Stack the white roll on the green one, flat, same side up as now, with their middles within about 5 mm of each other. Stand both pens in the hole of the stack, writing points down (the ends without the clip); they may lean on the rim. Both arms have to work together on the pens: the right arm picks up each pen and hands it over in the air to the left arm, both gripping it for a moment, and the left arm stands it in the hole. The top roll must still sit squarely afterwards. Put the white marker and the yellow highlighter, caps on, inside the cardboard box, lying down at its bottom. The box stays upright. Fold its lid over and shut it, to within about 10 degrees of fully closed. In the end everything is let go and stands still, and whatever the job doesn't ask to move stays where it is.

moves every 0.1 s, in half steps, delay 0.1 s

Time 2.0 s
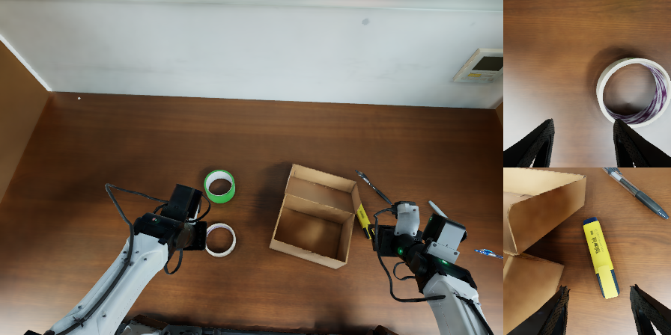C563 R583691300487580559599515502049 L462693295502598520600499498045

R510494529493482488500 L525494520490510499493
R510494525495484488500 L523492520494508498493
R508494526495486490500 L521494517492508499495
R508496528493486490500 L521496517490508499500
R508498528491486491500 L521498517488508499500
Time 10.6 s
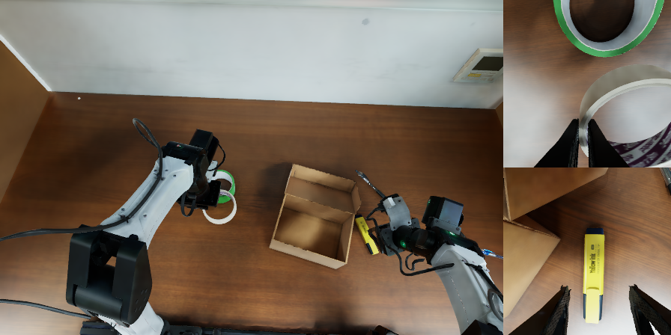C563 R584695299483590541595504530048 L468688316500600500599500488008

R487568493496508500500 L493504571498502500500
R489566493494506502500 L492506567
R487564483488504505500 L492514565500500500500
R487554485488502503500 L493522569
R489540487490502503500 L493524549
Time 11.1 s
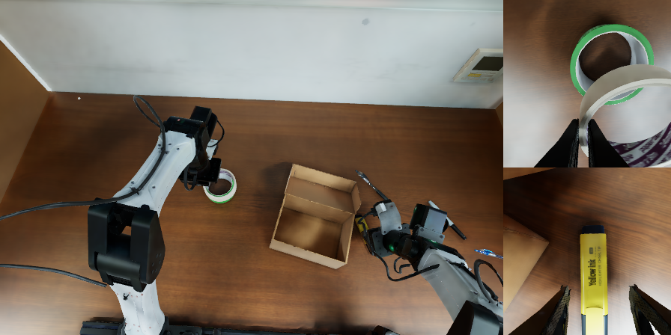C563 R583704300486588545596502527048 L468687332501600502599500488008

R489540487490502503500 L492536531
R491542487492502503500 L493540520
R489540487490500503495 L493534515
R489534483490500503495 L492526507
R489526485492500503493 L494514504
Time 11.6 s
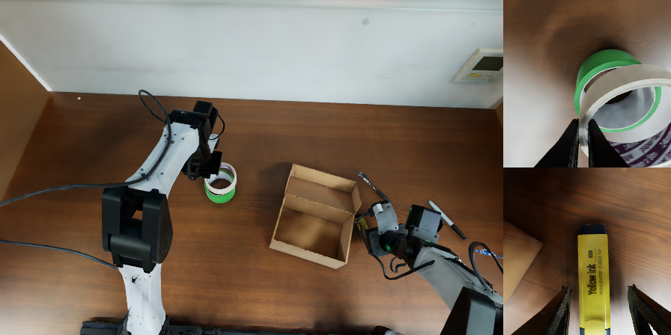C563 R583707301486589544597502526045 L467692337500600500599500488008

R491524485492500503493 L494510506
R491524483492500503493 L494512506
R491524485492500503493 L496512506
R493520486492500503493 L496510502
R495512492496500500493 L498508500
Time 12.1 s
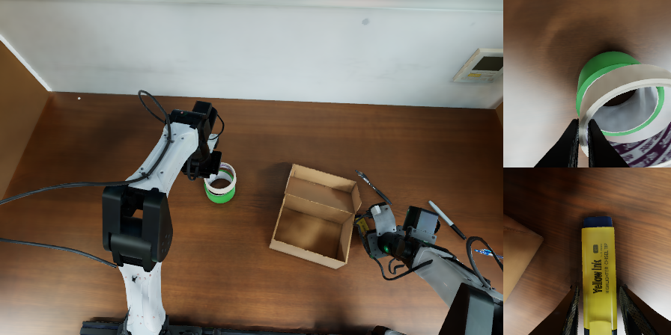C563 R582709300486589543597503526031 L467692338500600500599500488008

R496508494496500500493 L498504500
R495508492496500502493
R495508492496500502493
R497508492496500500495
R497508492496500500495
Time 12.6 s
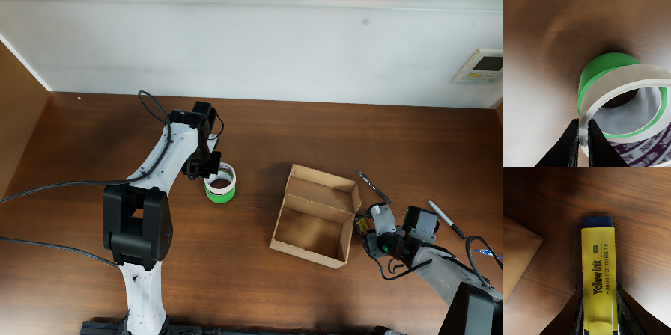C563 R582709300486589543597503526025 L467693338500600500599500488008

R499482486496498500507
R503456482
R509426477498488500500
R522402495508480497500
R531384512520474495500
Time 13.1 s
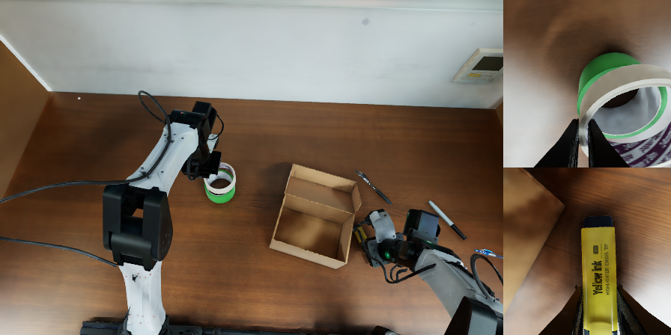C563 R580706291482593531596510527025 L467693338500600500599500488008

R525378518524466496500
R517380509522458499500
R513400515522462499500
R501404516524456496500
R489402511520452499500
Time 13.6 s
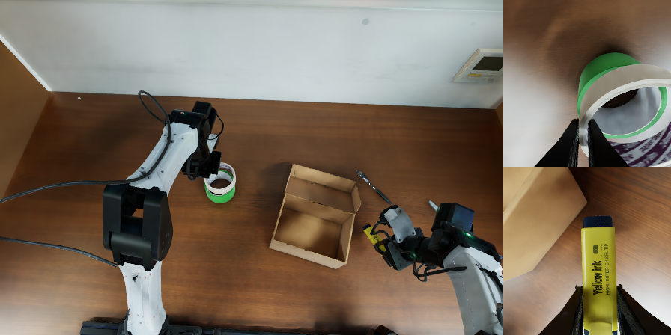C563 R582690288474593526589513544025 L467693338500600500599500488008

R475404514520448501500
R465412520522446501500
R443430524520446501500
R428444525518446503500
R420460527514450505500
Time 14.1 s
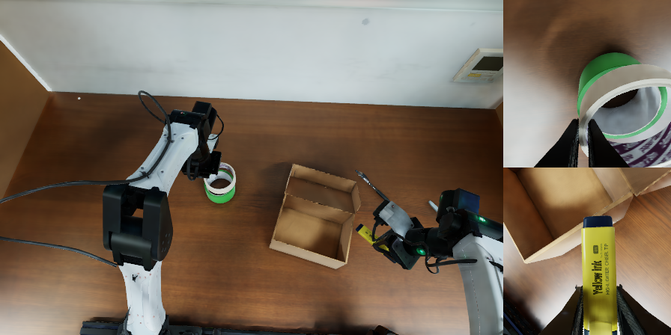C563 R575678287465592518570513570025 L467693338500600500599500488008

R418472530511456507500
R430478527509466507500
R428480529509470507500
R424482533509470507500
R422484535509472509500
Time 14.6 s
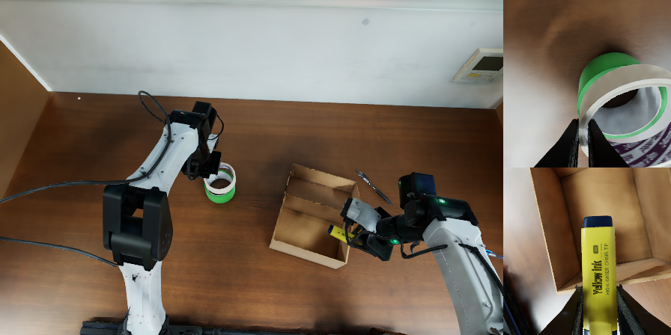C563 R559678288459591506547516587025 L467693338500600500599500488008

R444482534511482507500
R454478531511488507500
R456476531511488507500
R456478531509488509500
R460480529509490509500
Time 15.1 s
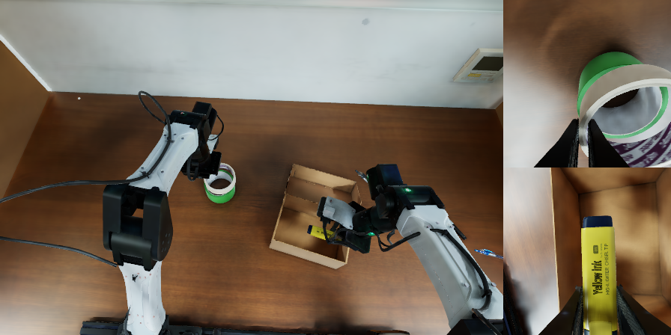C563 R548680291458591499533517593025 L467693338500600499599500488008

R466478528509492509500
R470476526511494507500
R472474526511494507500
R474474526509494507500
R474476528509494507500
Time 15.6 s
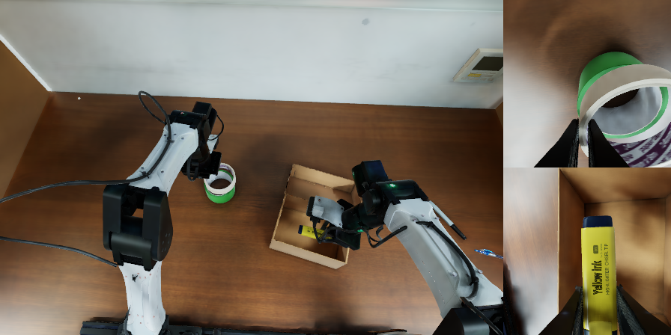C563 R543681292458590496527517595025 L467693338500600499599500488008

R476478526509496509500
R479476521509498509500
R484474523511500509500
R487472521511500507500
R487472521509500507500
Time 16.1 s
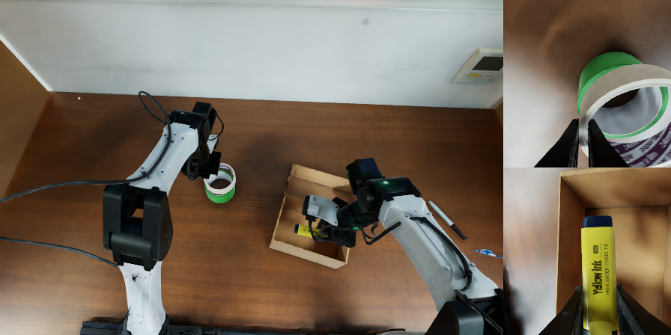C563 R541681292457590494525518595025 L467693338500600499599500488008

R489474521509500507500
R489474521509500507500
R491480513507500508500
R494486506504500506500
R496490504
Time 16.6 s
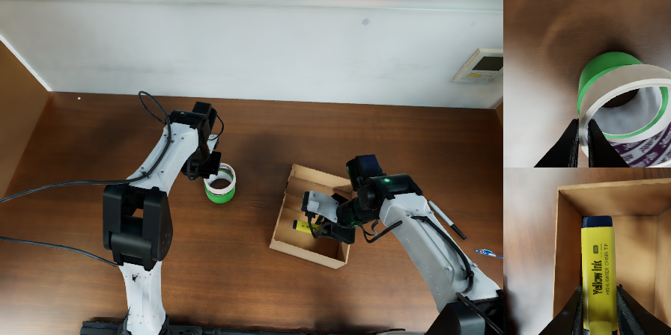C563 R540679295455589497525516596025 L467693338500600499599500488008

R500492504
R500494502
R502496502
hold
R502496502
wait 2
R500518500 L500502500
R500536500 L498506498
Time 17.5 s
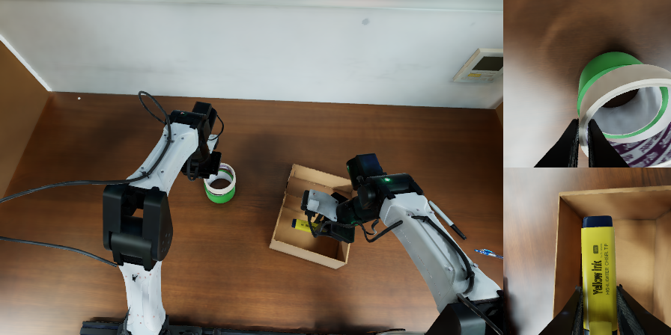C563 R539679295454589498524515596025 L467693338500600499599500488008

R500566494498502498500 L498506498
R503594480490504499500 L496504496
R504582476486504497500
R504584472482504497500 L498500500
R502584476486504497500 L498498502
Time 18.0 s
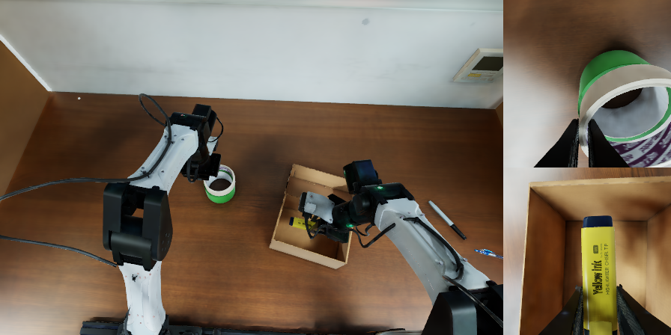C563 R539687299453588504525509596025 L466695337500600499599500488008

R504580472484504497500 L498498500
R504576468482502497500
R504568472484502497500 L498498500
R504564470484502497500 L498496502
R506558468484502497500 L498496500
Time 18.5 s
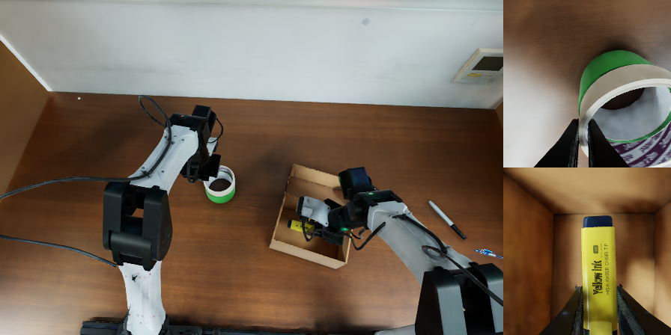C563 R539696299453588505526509596025 L466696337500600499599500488008

R504550470486502497500 L498494500
R504548470486502497500 L498496500
R504548470486502497500 L498496502
R504550468484502497500 L500498502
R506550468484500497500 L498498502
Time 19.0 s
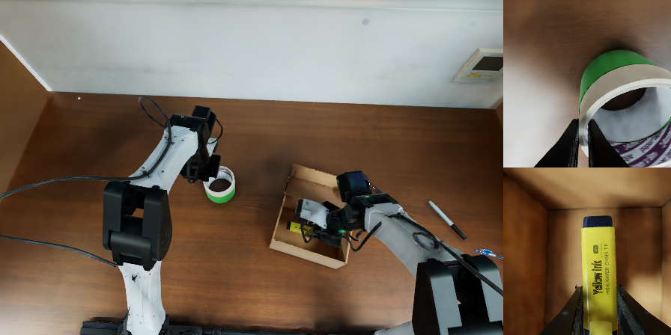C563 R539700299453588505526509596025 L466696337500600498599500488008

R506546468486500497500 L498500500
R504540470486500497500 L500500500
R504534470486500497500
R504532470488500497500
R504530472488500497500
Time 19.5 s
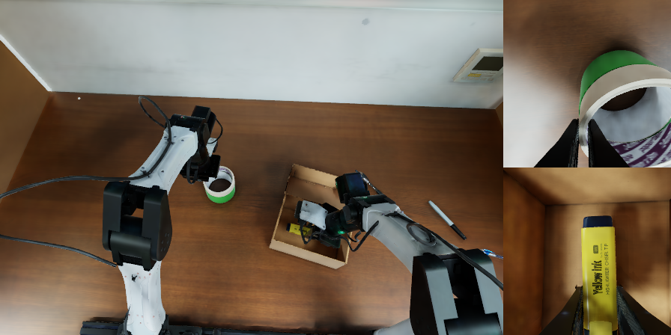C563 R539703299453588504526510596025 L466696337500600499599500488008

R504530470488500497500
R504526476490500497500
R503516484494500498500
R502508494
hold
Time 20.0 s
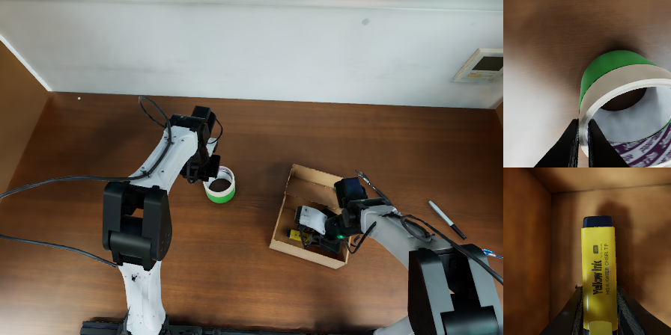C563 R539706295454589499527515595025 L466696337500600499599500488008

hold
hold
R502502500500500498514 L500498500502502500522
R502500500500500498513 L500498500502502500522
R500500500500500500507 L500496500502502500513
L500492502
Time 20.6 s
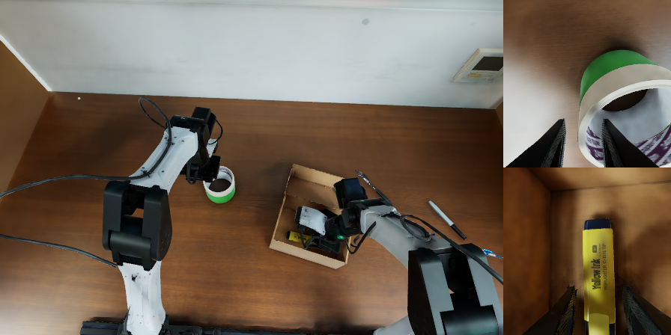C563 R539706295454589499527515595037 L466697337500600499599500488029

L500492502
L500492502
R498480502 L500478502
R498460506 L500464502
R497424512 L500438504504500500520
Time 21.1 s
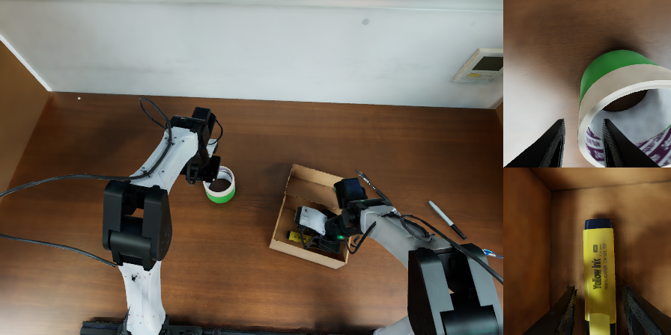C563 R539706294454589497527516595037 L466697336500600498599500487030

R494392530508500501500 L501412512508498497520
R494358536516502501500 L503382522512498497510
R496344530518502501500 L503366522512498497500
R513364511518506499500 L503398522514498497500
R528388498518512497500 L503442520514498497500
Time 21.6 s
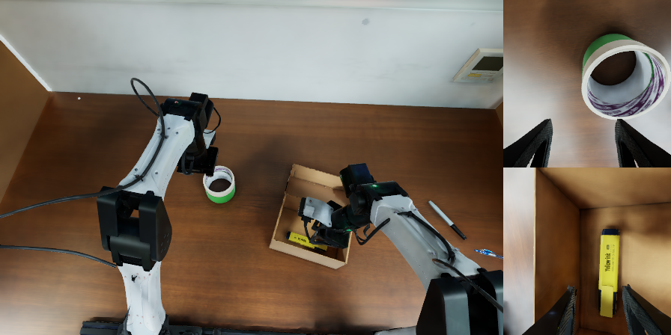C563 R540687294455589494528520594037 L465682336499600496599500487049

R535416488512514495500 L503476508506500500500
R558444502512518495500 L502480506
R577466517514520493500 L502480506
R591478518511520491500 L502480506
R565480510510510493500 L502486506
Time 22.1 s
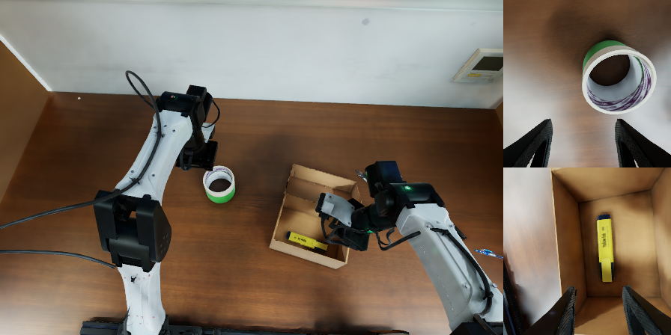C563 R549678292457590501539517590037 L465678337500600499599500487049

R565484512512508493500 L502490504
R571488515512508493500 L502492502
R587494518509512491500 L502496500
R565494516508506493500
R565498518506506494500
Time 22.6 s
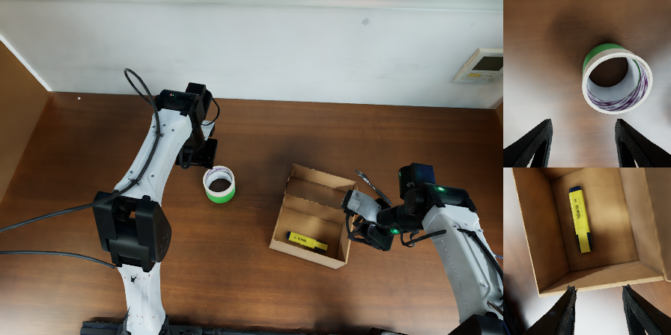C563 R563679293461592507549514586037 L466677338500600500599500487049

R574500523507508491500
R590502526507510491500
R568498524507506491500
R570498525507506491500
R578498529509508489500
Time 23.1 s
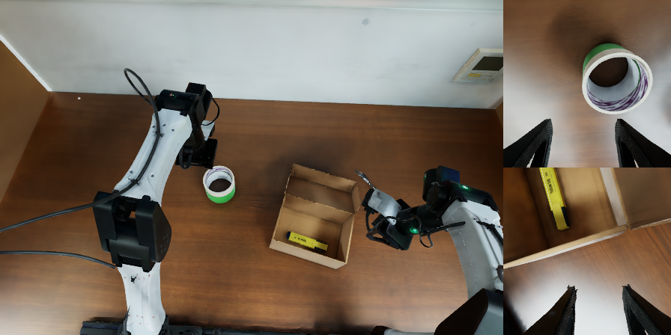C563 R576682295464593508556515582037 L466677338500600500599500487050

R594502532509512489500
R572500523507506491500
R572500523507506491500
R580500527507508489500
R598502529507512487500
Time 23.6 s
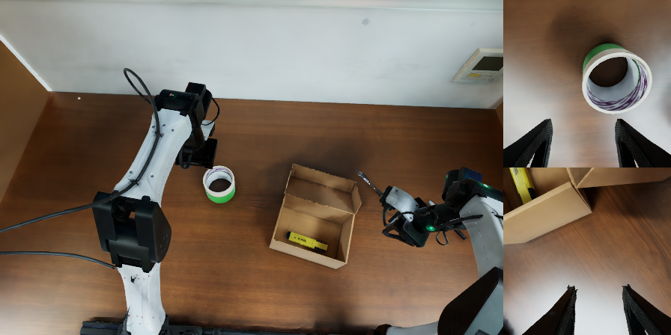C563 R589685298467594511562512577037 L466677338500600500599500487050

R574500523505508490500
R576500521505508490500
R582500525507508489500
R600504527507512489500
R575500519505508490500
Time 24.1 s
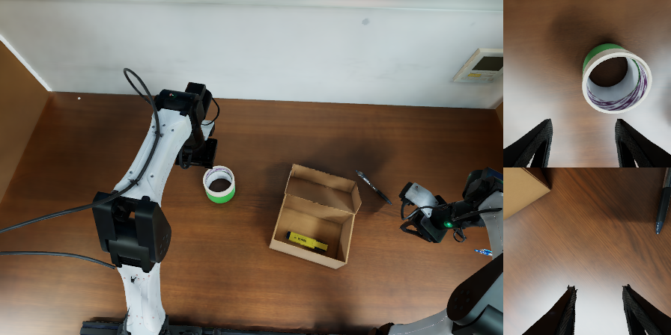C563 R603689302472595515569510572037 L466676338500600500599500487050

R575500519505508490500
R582500523505510490500
R600504525505514490500
R577502517503510490500
R577500517503510490500
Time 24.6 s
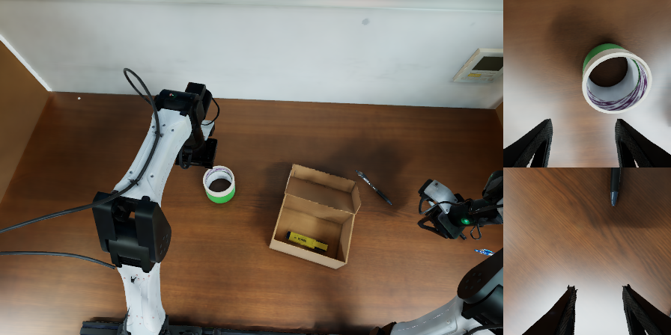C563 R617692305476596517575507566037 L466676338500600500599500487050

R584500520505510490500
R596504522505514490500
R577502513503510492500
R567498514503510492500
R563496514503508492500
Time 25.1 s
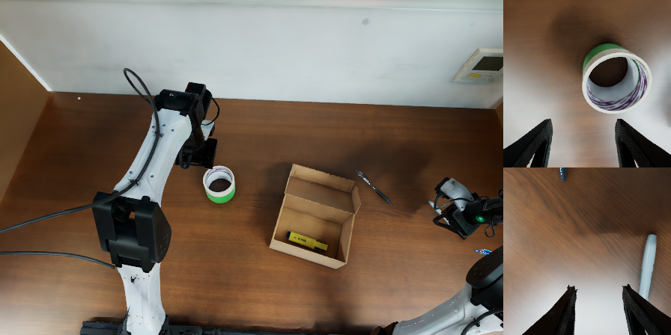C563 R630695308480596519580505560037 L466676338500600500599500487050

R561496512503508492500
R555498506501508492500
R546496505502508494500
R542492505502508494500
R540492505502508494500
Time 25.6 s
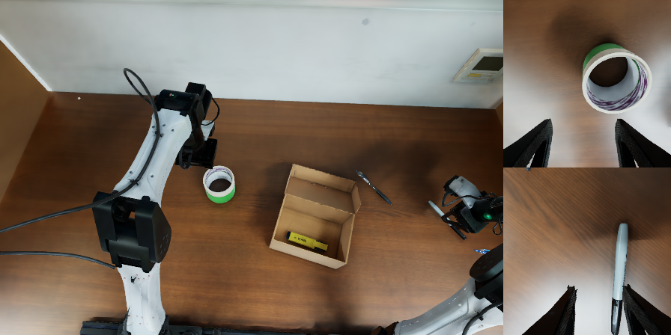C563 R637697310483597520582502558037 L466677338500600500599500487050

R540492503502506494500
R538492503502506494500
R538494501502506496500
R532492500502506496500
R526492498
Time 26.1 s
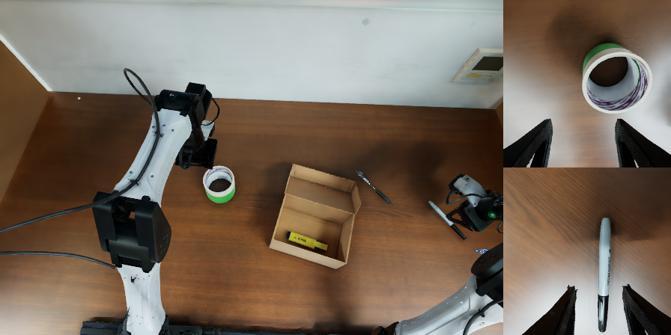C563 R641698311485597521583500556037 L466677338500600500599500487050

R520490499
R520488501
R520488499
R520488499
R516492497
R508496497
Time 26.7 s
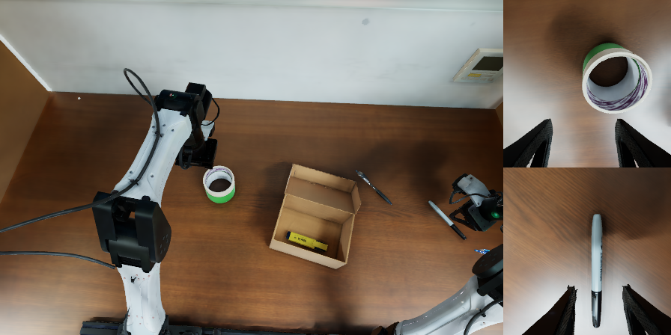C563 R643697311487597522584499555037 L466677338500600500599500487050

hold
hold
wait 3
R498516498
R496534496500502500500
R492556495
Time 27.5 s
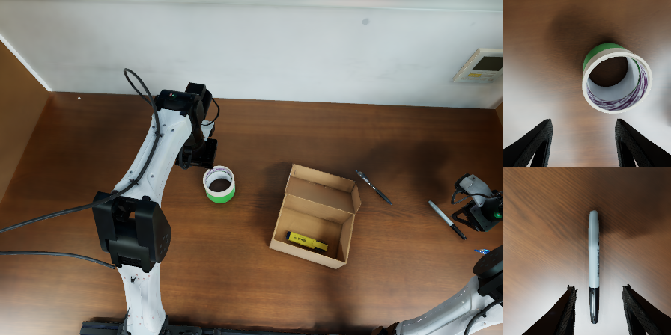C563 R644697311488597523584498554037 L466677338500600500599500487050

R483576489496504504500
R481568489494502506500
R481554489494502506500
R486540495
R486534497
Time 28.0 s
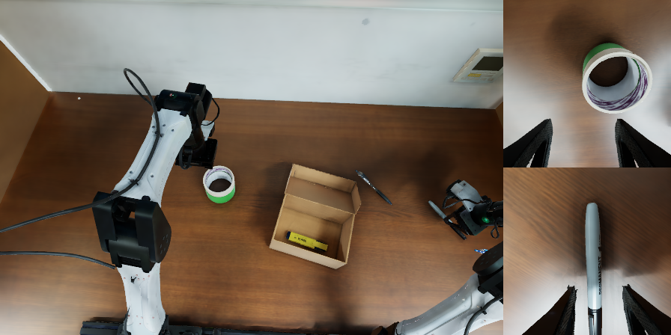C563 R644706311488597523585498552037 L466677338500600500599500487050

R484530495498498502495
R483524493498498504495
R485518493498498504493
R486516495498498502493
R486516495498498502493
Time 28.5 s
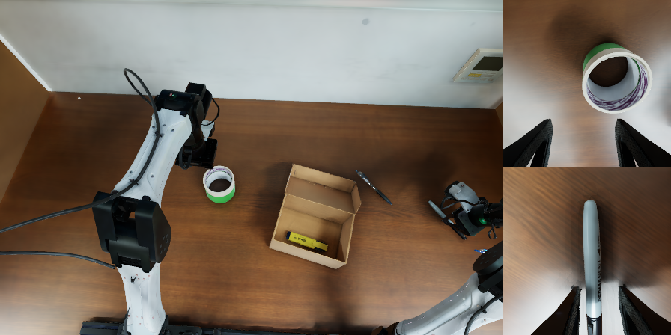C563 R644709311488597523585498552029 L466677338500600500599500487050

R486516495498498502493
R488510495498498502493
R492510495498498502493
R492510495498498502493
R494508496498500500493
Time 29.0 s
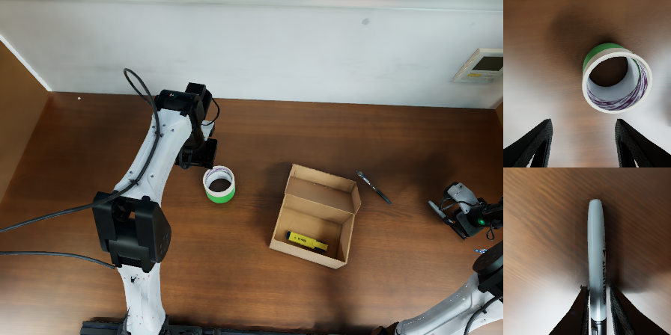C563 R643709311487597523585499552016 L466677338500600500599500487050

R494508496498500500494
R496508496498500500495
R496508496498498500495
R496508496498498500495
R493482492498498500507
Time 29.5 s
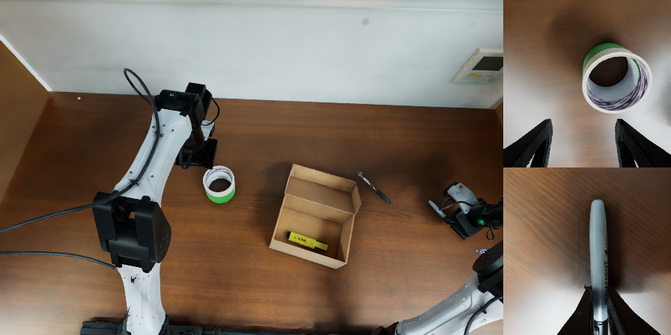C563 R643709311487597523586499552012 L466677338500600500599500487050

R491454491
R459428489502492496500
R431402493509488489500
R418392502515484485500
R418398509517482485500
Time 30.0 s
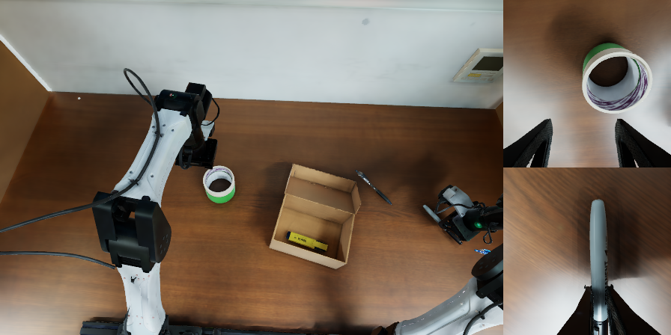C563 R635704307484597519584503554012 L466677338500600500599500487050

R424420507515484489500
R446448502510490493500
R446448504512490493500
R438442504511490491500
R422432503513488491500
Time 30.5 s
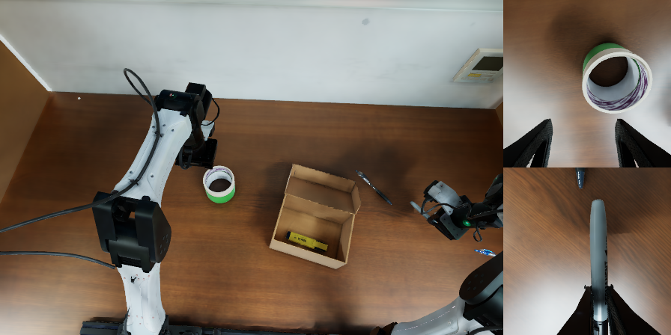C563 R621695306486597522579498562012 L466677338500600500599500487050

R444440508513492491500
R446444504513494491500
R438446498512492493500
R422440497512490493500
R444444502512492493500
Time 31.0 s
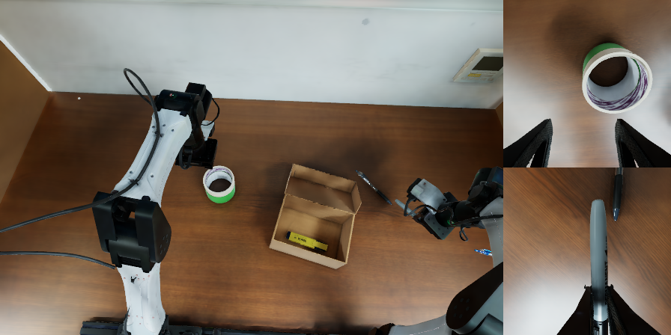C563 R608687306488596525574492567012 L466677338500600500599500487050

R444448498512494493500
R435452490508492493500
R419446489510490493500
R441450494510494495500
R443452490510496495500
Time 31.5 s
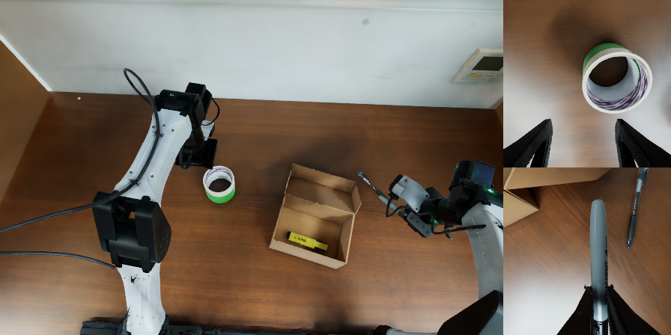C563 R595680306489595529568486572012 L466677338500600500599500487050

R435454486508494495500
R419448485508490495500
R443454490508494495500
R443458490508496495500
R437458488508496495500
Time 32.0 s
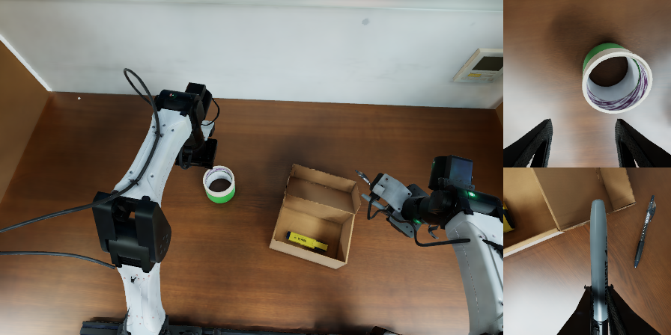C563 R582673305489594531562482576012 L466677338500600500599500487050

R423450487510492495500
R445456488510496495500
R443462490510496495500
R435466492512494493500
R419466491512490495500
